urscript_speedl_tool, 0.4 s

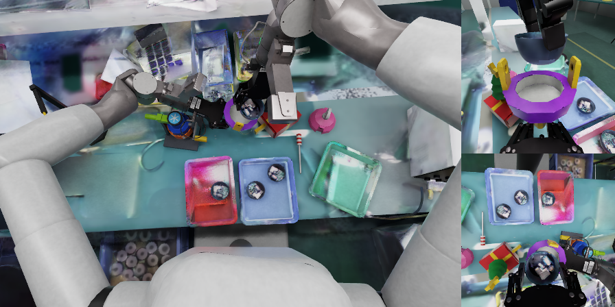R 34 552 272, -20 96 -20, -98 -21 -3, 61. L -12 677 287, 90 36 -25, -27 0 -96, 20. Camera 855, -3 96 27, 100 4 0

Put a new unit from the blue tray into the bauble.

speedl(in_tool([-0.015, 0.023, 0.008, -0.04, 0.00, 0.06]), a=5) # right
rq_move(182) # right
speedl(in_tool([0.000, 0.000, 0.000, 0.00, 0.00, 0.00]), a=5) # left
rq_move(255) # left
